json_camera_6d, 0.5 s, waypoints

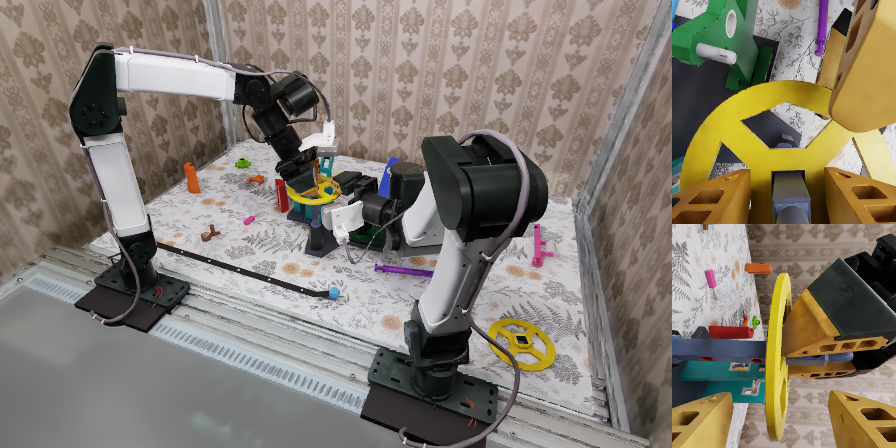R -2 -59 818, -75 -29 59, -8 -85 -52, 52. L -46 -81 842, 49 74 45, -8 56 -83, 39. Camera 598, 0 -82 -58
{"right": {"position": [-0.002, -0.059, 0.818], "rotation": [-0.654, 0.435, -0.619, -0.075, -0.851, -0.519], "gripper": 0.052}, "left": {"position": [-0.046, -0.081, 0.842], "rotation": [0.867, -0.369, -0.334, -0.080, 0.558, -0.826], "gripper": 0.039}}

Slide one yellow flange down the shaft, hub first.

{"right": {"position": [-0.003, -0.058, 0.818], "rotation": [-0.649, 0.434, -0.625, -0.077, -0.855, -0.513], "gripper": 0.026}, "left": {"position": [-0.047, -0.081, 0.841], "rotation": [0.867, -0.369, -0.334, -0.081, 0.558, -0.826], "gripper": 0.052}}
